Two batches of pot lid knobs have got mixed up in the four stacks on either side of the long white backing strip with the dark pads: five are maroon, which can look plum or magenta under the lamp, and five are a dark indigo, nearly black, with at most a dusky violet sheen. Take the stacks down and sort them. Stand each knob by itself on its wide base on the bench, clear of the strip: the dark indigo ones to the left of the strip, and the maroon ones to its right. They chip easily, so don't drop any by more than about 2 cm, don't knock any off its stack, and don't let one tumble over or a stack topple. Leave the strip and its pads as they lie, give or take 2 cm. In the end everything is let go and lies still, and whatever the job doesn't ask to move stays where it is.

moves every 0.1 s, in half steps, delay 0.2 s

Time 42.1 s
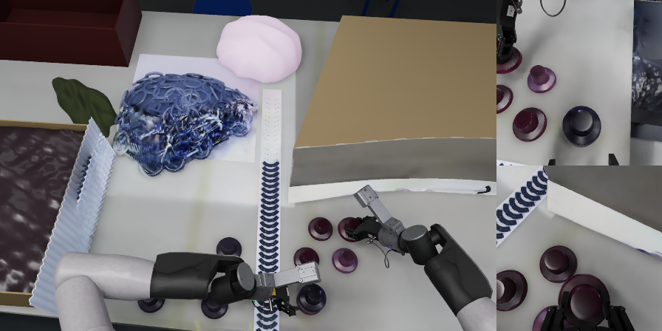C561 R582784356469582548584500555040e626703252 L534776305557582509514500401070e417713301

R541518502500506500490 L526500500
R531514502 L518500499
R522512501 L514502500e518490510
R518512501 L512504500498498500500e516488510
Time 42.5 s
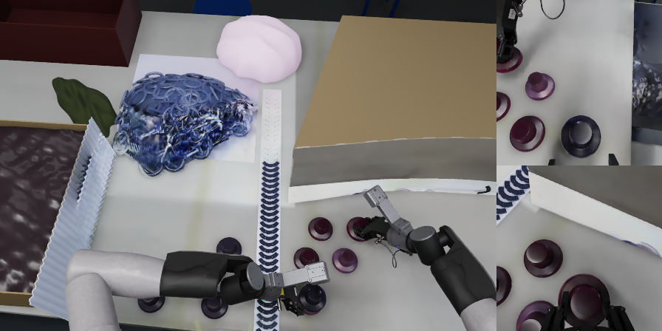C561 R588786357470582549585500553040e626703251 L538776306557582509514500401070e421714303

R516512500500502500490 L510502503
R514512500 L508502501
R512510500 L508502499
R510510501498502500490 L508504499
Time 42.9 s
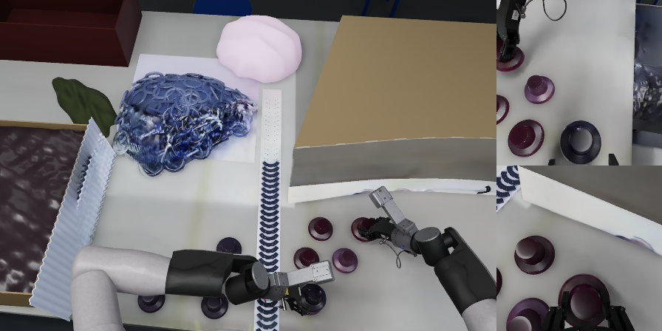C561 R592788357470582549586500552040e626704252 L541776306557582508515500401070e424713304

R510512501 L508504499
R506510499 L506504499
R504504497 L502504498
R500502500
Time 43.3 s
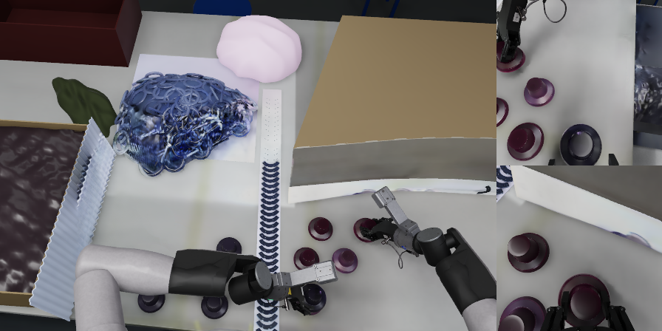C561 R594790358471582549586500551040e626704252 L542776306557582509515500401070e425713305

R500500500 Le503492504
Le503492504
hold
hold
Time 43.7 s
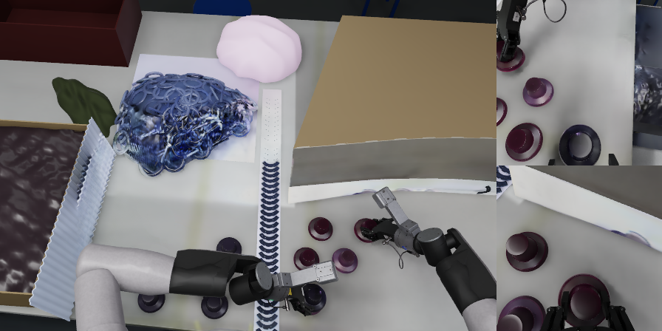C561 R594790358471582549586500551040e625704252 L542777306557582508515500401070e426713305

hold
R504508499 L508510501
R510518501 L516522502
R512526500 L521530503
R510524501 L518530501
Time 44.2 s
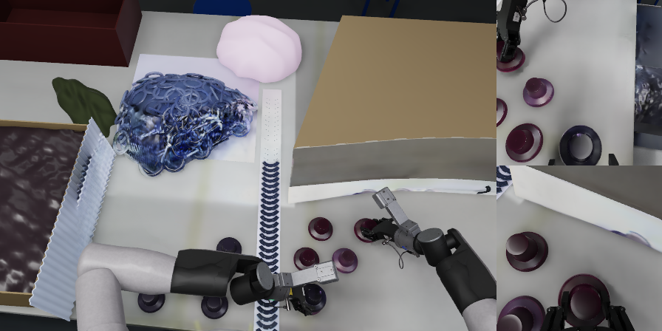C561 R595791358471582549586500551040e625704252 L544778306557582509515500401070e427714305

R508520499 L516526502
R506514499 L510516501
R502512500 L508514501
R500512500 L508512501
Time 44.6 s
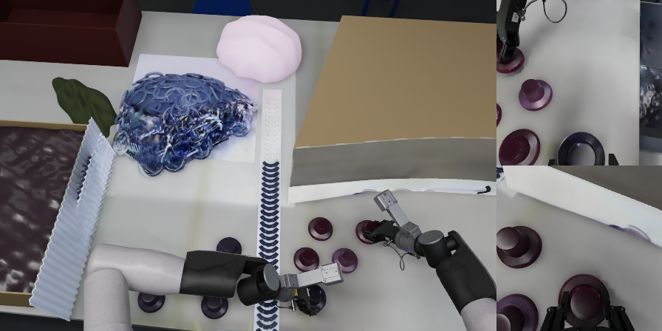C561 R596795358471582549586500551040e625706253 L547783306557582508515500401070e431716305

R502512500 L508514501
R504512499 L508514501
R502510500 L506512501
R500510500 L506510501
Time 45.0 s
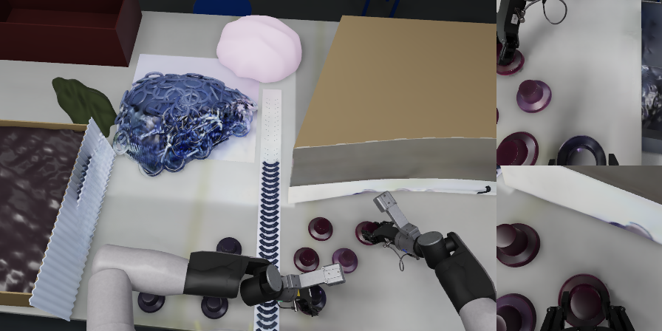C561 R597797358471582549586500551040e625706254 L549785307557582508515500401070e432717305

R500506500500502500531 L504508501500500500460
R500504500500502500531 L502506500500500500460
R498502500500500500524 L502502500500500500463
R500500500500500500506 L500500500500500500481
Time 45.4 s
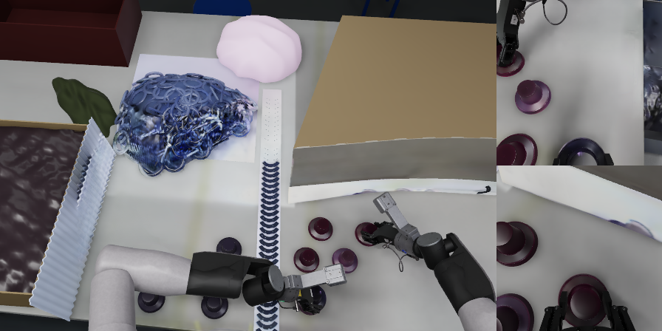C561 R597798358471582549586500551064e624707254 L549787307557582508515500401040e433717305

L500500500500500500481
L500502500500500500481
hold
R500494500 L498488502500498500490
R500490500 L498476502500496500490
R500478502 L488462518502492500490
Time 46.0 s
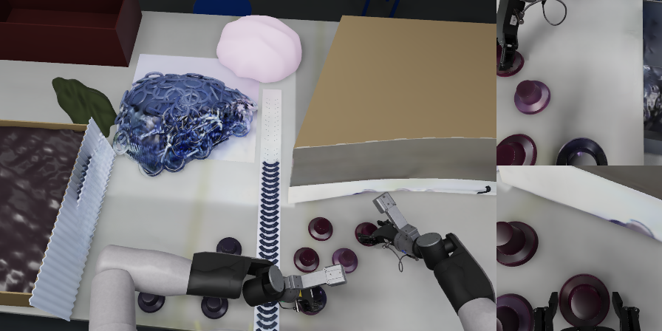C561 R596798358471582549586500551069e624706254 L549787307557582508516499401040e433717305

R500470502 L474456534502490500490
R504466497502498500500 L463466550500488500490
R507466491 L455478557500486500490
R512472484500498500500 L452492559502486500490
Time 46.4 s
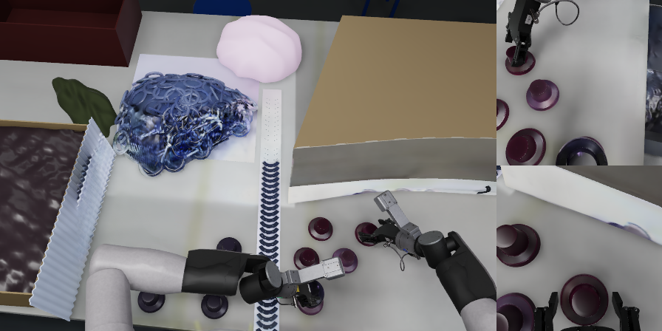C561 R596794357471582549586500551069e625705252 L545780312556582512522499402040e429715305

R513476480 L451498557502488500490
R517478477500498500500 L451502557500488500490
R517478477 L452504561500486500490
R514480484502498500500 L452506563502486500490
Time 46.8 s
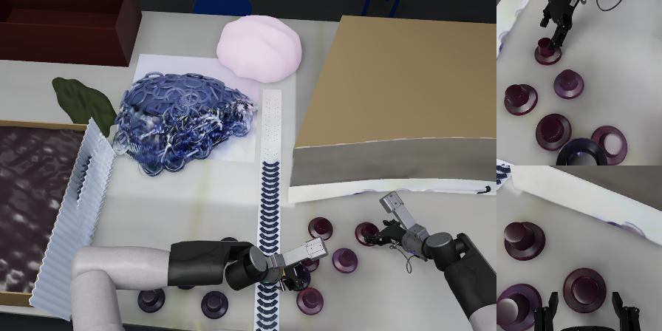C561 R599789353470582548585500553069e627702248 L535780323554582517531499405040e421712303

R509482489 L452506561502486500490
R505486493 L450508560500488500490e470504484
R503488495 L450510560500488500490e471504484
R502494498 L450510560500486500490
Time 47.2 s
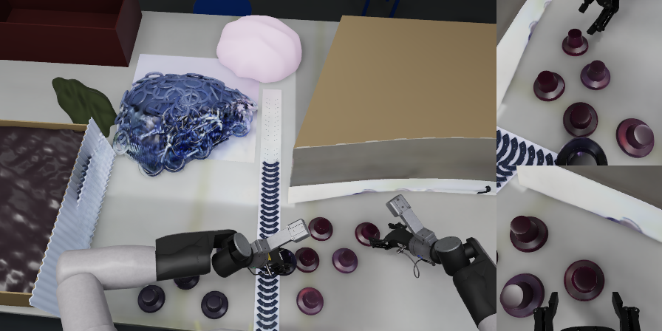C561 R601786350469582549585500553069e628700245 L527781333553582521537500407040e416711301

L452510559502486500490
L452510559502486500490
L452510559500486500490
L450512560500486500490
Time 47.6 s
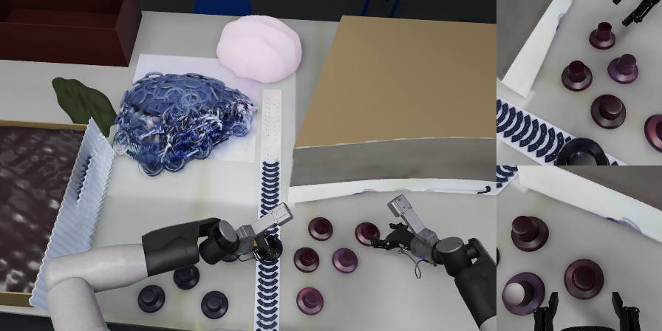C561 R601785350469582549585500553069e628699244 L517784346551582526547500412040e411711299

L450510562502486500490
L450514560502488500490
L451516557500488500490
L449518558500486502490
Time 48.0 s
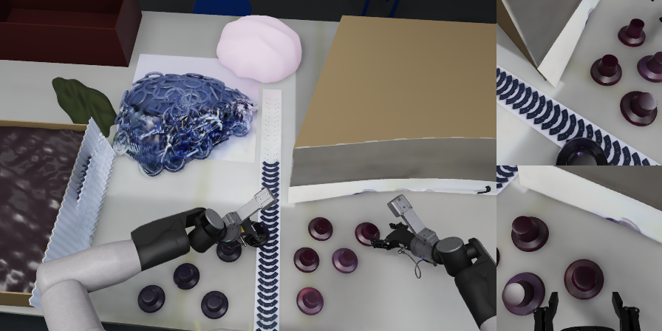C561 R601785350469582549585500553069e628699244 L508787357549582531554499416040e409711297

L449518558500486502490
L469512535500492500490e497512494
L474516528500494500490e499514494
L476518528500492500490
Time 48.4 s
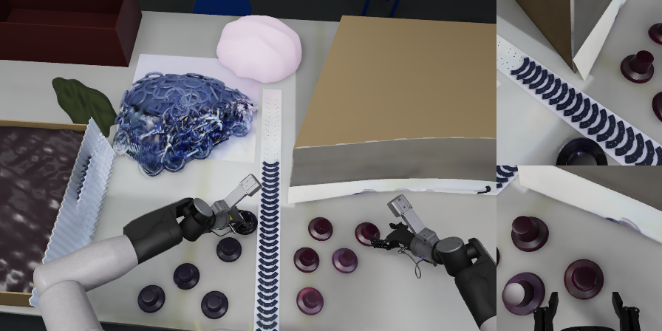C561 R601785350469582549585500553069e628699244 L500790366546582534560500420040e409711297

L472518532500492500490
L487510520
L490512514502496500490
L491514511
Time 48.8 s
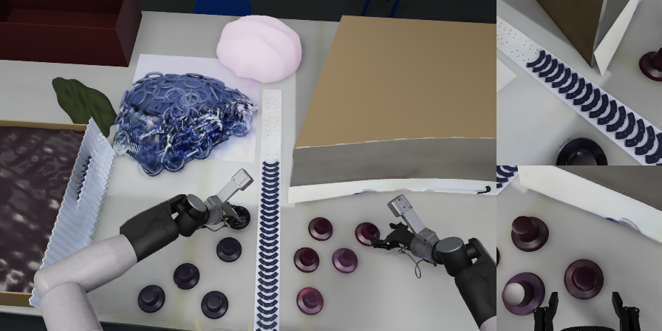C561 R601785350469582549585500553069e628699244 L496793370545582536563499422040e409713296

L491516509500496500490
L493512509
L497512506
L499512504500498500490
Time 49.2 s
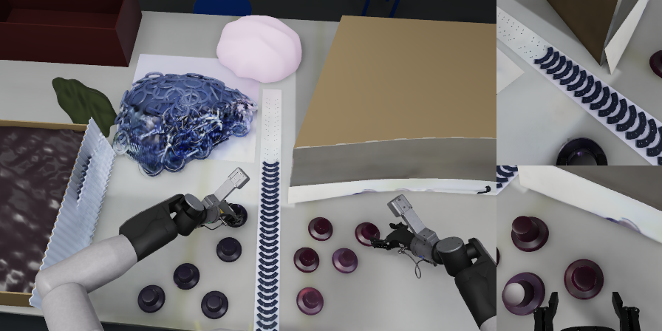C561 R601785350469582549585500553069e628699244 L494796372544582537565500424040e409714296

L500510502
L502510500
L502510500
L500508500500500500531
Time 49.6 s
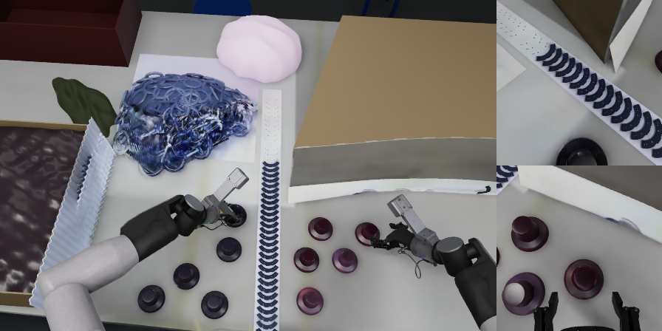C561 R601785350469582549585500553069e628699244 L494798373543582538565500424040e410715297

L502504500500500500531
L502500500500500500525
L500500500500500500507
hold
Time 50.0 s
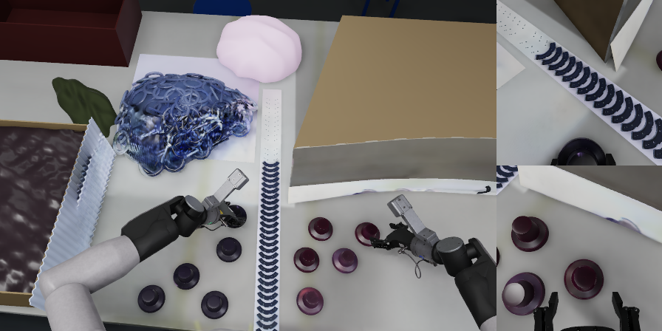C561 R601785350469582549585500553069e628699244 L494798373543582538565500424069e410715297

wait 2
L495484497
L491468491
L480438487
L471420482
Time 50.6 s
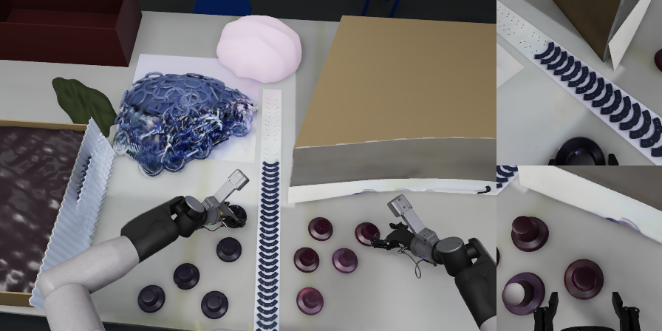C561 R601785350469582549585500553069e628699244 L493796371543582537565500424070e408713296

L474422485
L478434489
L487456492
L489470495
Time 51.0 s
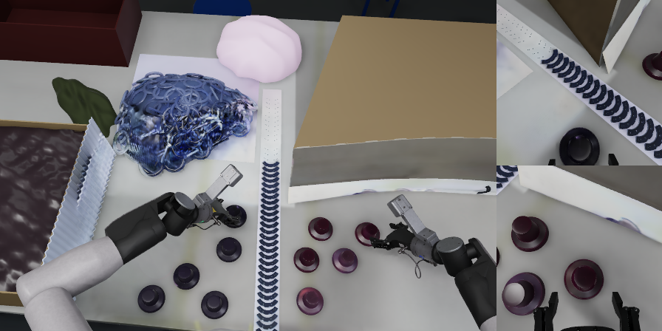C561 R601785350469582549585500553069e628699244 L489782368543582537565500424070e402709293

L494484497
L496492501
hold
hold
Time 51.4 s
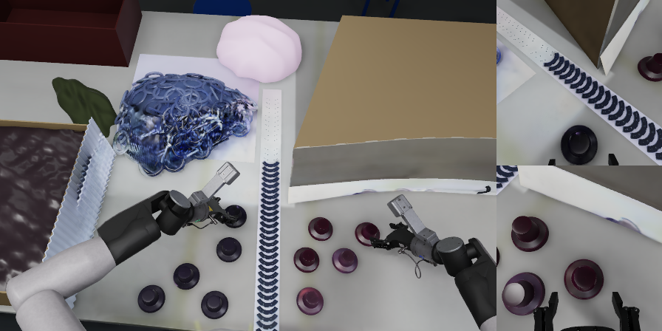C561 R601785350469582549585500553069e628699244 L488779367543582537565500424070e400707291

hold
hold
hold
hold
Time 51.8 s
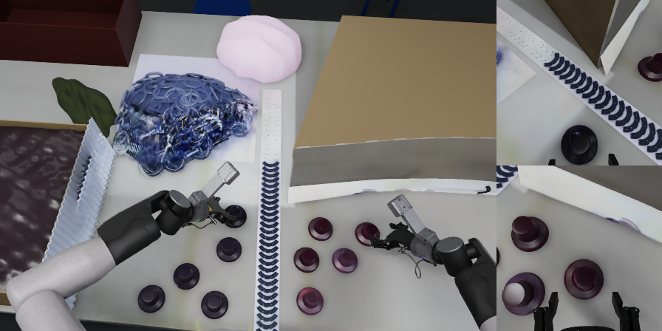C561 R601785350469582549585500553069e628699244 L488779367543582537565500424070e399707291

hold
hold
hold
hold
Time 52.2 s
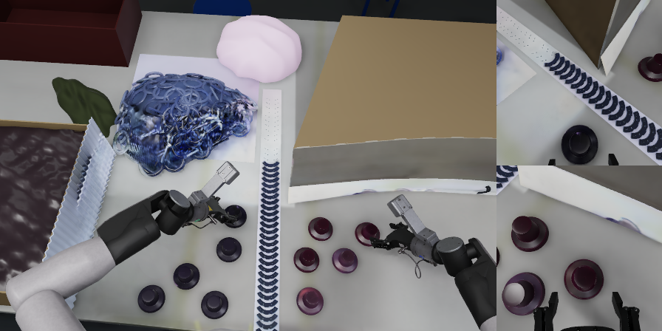C561 R601785350469582549585500553069e628699244 L487779367543582538565500424070e399707291

hold
hold
hold
hold
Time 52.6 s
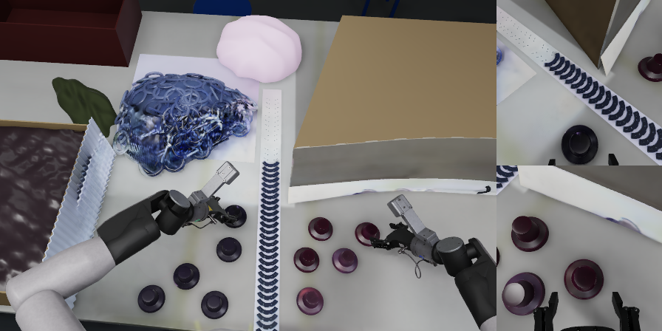C561 R601785350469582549585500553069e628699244 L487779367543582538565500424070e399707291

done
